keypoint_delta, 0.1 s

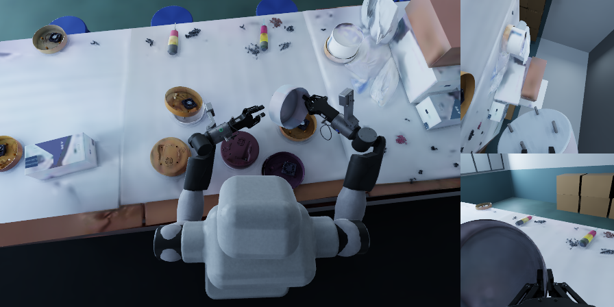R 269 874 523, -66 15 73, 75 10 66, 4. L 100 891 471, 87 1 49, -14 -95 26, 30. Camera 1136, -2 95 32, 100 2 0

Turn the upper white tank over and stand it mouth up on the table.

R532484495506549489498546484 L480509474505497494488511518
